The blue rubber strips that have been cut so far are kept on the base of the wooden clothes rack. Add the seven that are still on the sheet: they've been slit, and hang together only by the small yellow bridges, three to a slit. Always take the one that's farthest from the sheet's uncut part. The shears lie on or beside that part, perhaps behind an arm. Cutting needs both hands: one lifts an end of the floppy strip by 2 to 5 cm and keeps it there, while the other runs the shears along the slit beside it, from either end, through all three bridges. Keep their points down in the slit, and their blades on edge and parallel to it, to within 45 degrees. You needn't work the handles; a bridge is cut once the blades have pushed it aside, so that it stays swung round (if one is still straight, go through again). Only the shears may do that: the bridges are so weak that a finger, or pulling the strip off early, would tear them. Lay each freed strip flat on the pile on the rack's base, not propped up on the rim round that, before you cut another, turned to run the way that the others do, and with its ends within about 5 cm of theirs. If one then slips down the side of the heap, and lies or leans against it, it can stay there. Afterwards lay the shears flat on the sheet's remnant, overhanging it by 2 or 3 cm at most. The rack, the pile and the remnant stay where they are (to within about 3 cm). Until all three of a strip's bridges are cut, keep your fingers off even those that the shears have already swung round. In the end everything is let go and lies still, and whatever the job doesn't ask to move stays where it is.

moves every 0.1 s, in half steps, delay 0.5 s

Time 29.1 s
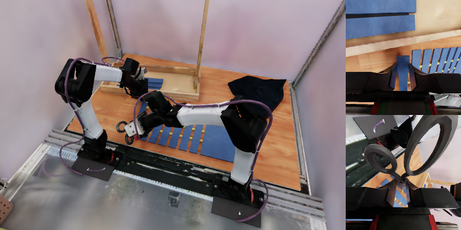C550 R455674375414552498457431559026 L464696440540582540591469473036

R498496513
R497494508
R495494504
R494492511
R492490517
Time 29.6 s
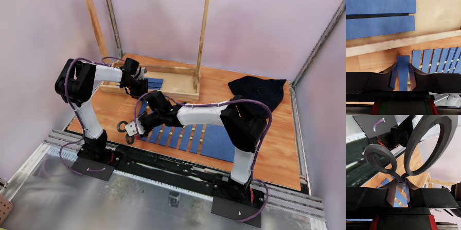C550 R455675376415552498457432559026 L464696440540582540591469472036

R492490517
R496492512
R499498504
hold
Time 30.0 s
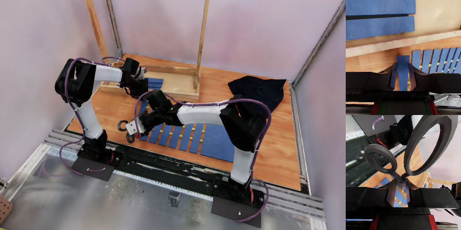C550 R455674377415552498457432559026 L464696440540582541591469472036

R500498507
R498498513
R497498518
R499498522
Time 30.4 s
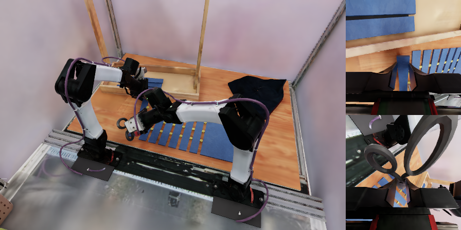C550 R454673379414552498457431559026 L464696440540582541591469472036

R500496523
R502496524
R502496521 L501502496
R500496520506502502490 L501502496
R500498517507502500490 L499504494
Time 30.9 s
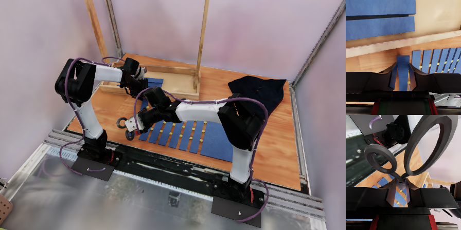C550 R454673379415552497456432559026 L464696440540582541591469472036

R500498517507502500490 L499502494
R502496524507502500490 L499504494
R506494529507504500490 L499504494
R508492533507504500490 L499502494
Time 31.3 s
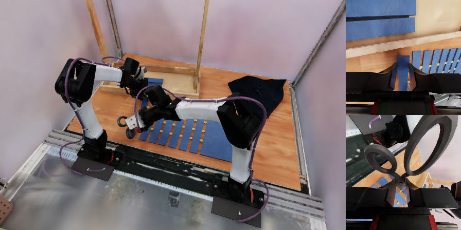C550 R455673380415552495456433560026 L464696441540582541591470473036

R509490534507504500490 L500504493
R509488532506502502490 L500504493
R508486526506500502490 L499504494
R505486516 L499504494
R501490506 L498504496
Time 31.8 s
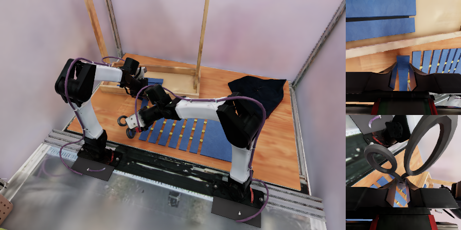C550 R455673382415552495456434560026 L464696441540582542591470472036

R499498494 L497502500
R498502489
R498502489
R498502489
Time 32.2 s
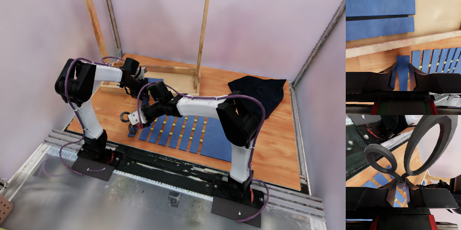C550 R457672387415552499458432560026 L464696440540582541591469472036

R499502492
R498502493
R498500496
hold
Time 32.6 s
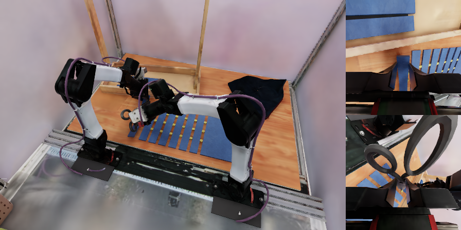C550 R457671389414552500458430558026 L464696440541582540591469472036

hold
hold
R500500507
R501502516
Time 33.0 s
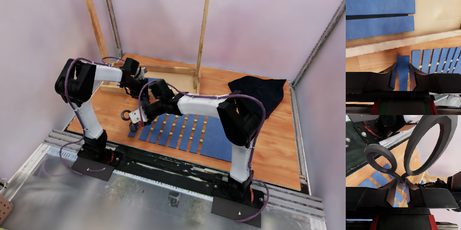C550 R457672388414552499457431559026 L464696440541582540591469472036

R502502514
R504502511
R504500505
R504500505
R506496512
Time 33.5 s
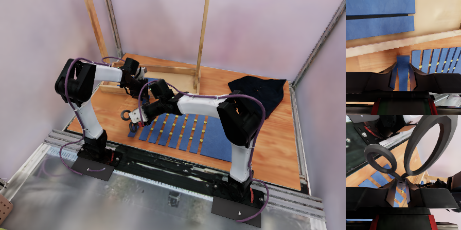C550 R457672388414552498457431559026 L464696440541582540591469472036

R507494520
R507496518
R503498512
hold
hold
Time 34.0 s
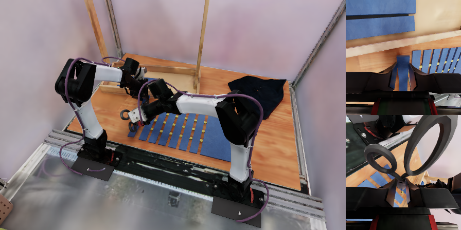C550 R456672388414552497457432559026 L464696440540582540591469472036

hold
hold
R499496504
R499492512
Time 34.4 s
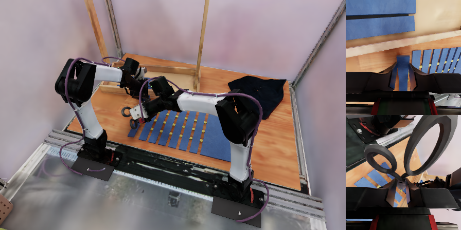C550 R457671392414551499458431559026 L464696440540582540591469472036

R499492512
R500494507
hold
hold
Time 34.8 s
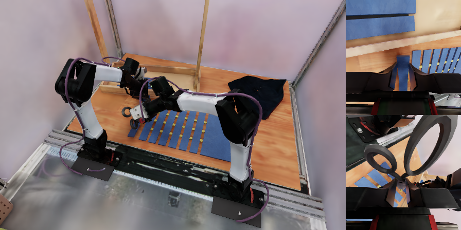C550 R458671392414552498458431559026 L464696440540582540591469472036

hold
hold
R501498508
R500496513
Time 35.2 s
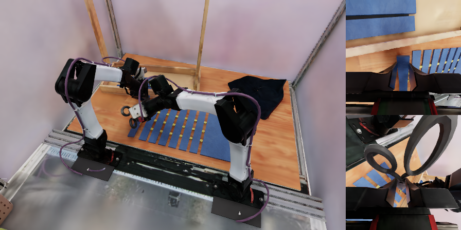C550 R457670392414552497457432559026 L464696440540582540591469472036

R500496513
R500498510
R499496514
R500496520
R502494524
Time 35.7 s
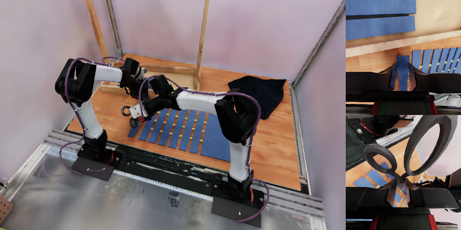C550 R457670392414552497457432559026 L464696440540582540591469472036

R502494527504502501490
R502496524507502500490 L502500497
R500496520509502502490 L501502496
R500496517509502502490 L502502494
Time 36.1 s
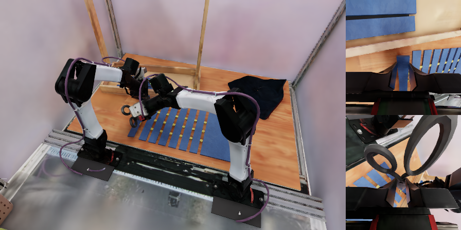C550 R457670393415552496456433560026 L464696440540582541591470473036

R500496517509504502490 L502502494
R502496524509504502490 L501502496
R505496531509504502490 L501502496
R512480521509502502490 L501502496
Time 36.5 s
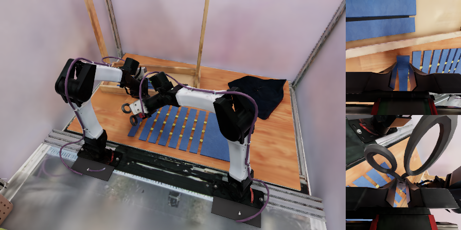C550 R457670394415552495456434561026 L464696441540582541591470472036

R517464510509502502490 L501502496
R531466495509502502490 L501502496
R540468483509502502490 L501502496
R548470473509502502490
R551472468506502502490
R539480471 L498496506
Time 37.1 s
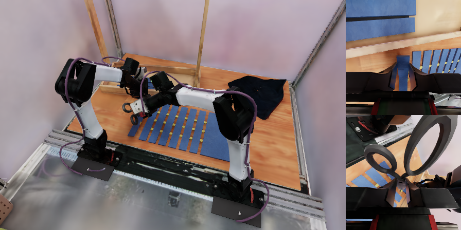C550 R458670396415552495456434561026 L464696441540582541591470472036

R530490473 L500496507
R529500471 L500496507
R530504470 L500496507
R530498470 L500496507
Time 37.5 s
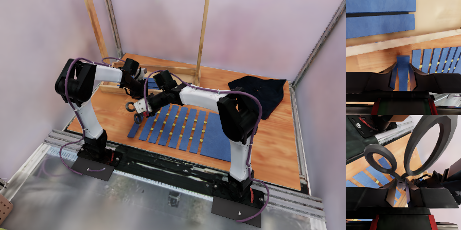C550 R462668396415552497457432560026 L464697439540583539591469472036

R528492469 L500496507
R528490469 L500496507
R523492470 L500496507
R518494473 L500496507
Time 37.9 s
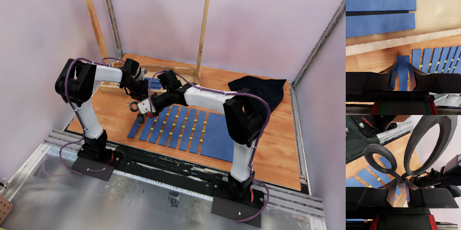C550 R465667394415552498457431559026 L464697439540583539591469472036

R514496475 L500496507
R512498474 L501496506
R510498477 L501496506
R504494485 L501496506
